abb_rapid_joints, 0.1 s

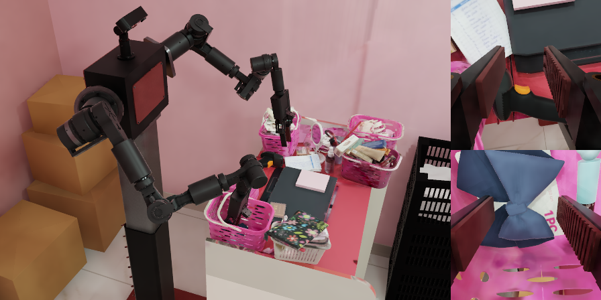R joints -54 72 80 -83 49 111 48, 424 -193 35, -19 10 -98, -13 -99 -7, 57. L joints 32 77 -65 -93 -42 116 -54, 510 249 179, 21 -4 -98, -16 -99 1, 35. Camera 869 -1471 1321, -29 77 -56, 94 35 0
T_ROB_R: MoveAbsJ [-54.2,71.9,80.0,-82.7,49.3,111.2,47.8], vmax, fine, tool0;
T_ROB_R: g_MoveTo 56.8;
T_ROB_L: MoveAbsJ [31.6,77.3,-65.1,-92.8,-41.6,116.1,-53.5], vmax, fine, tool0;
T_ROB_L: g_MoveTo 35.3;

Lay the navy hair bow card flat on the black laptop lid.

T_ROB_R: MoveAbsJ [-54.2,71.9,80.0,-82.8,49.3,111.2,47.8], vmax, fine, tool0;
T_ROB_R: g_MoveTo 48.9;
T_ROB_L: g_MoveTo 36.5;
